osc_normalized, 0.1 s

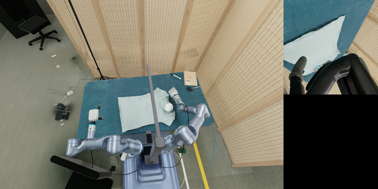R 516 -326 80, 0 0 -100, 93 37 0, 44, tips -36 94 117, -51 134 133, -52 85 92, -53 85 63, -65 89 49. L 335 398 223, 51 -55 -65, 82 9 57, 98, tips 13 66 142, 22 150 146, 33 71 96, 41 79 75, 56 80 64. Camera -157 47 1321, 50 -2 -86, -9 -100 -3

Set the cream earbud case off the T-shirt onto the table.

[0.007, -0.075, -0.039, 0.000, 0.003, -0.073, 0.50, 0.000, 0.000, 0.000, 0.000, 0.000, 0.000, 0.000, 0.000, 0.000, 0.000, 0.000, 0.000, 0.000, 0.000, 0.000, 0.000, 0.000, 0.000, 0.000, 0.000, 0.000, -1.00, 0.000, 0.000, 0.000, 0.000, 0.000, 0.000, 0.000, 0.000, 0.000, 0.000, 0.000, 0.000, 0.000, 0.000, 0.000]
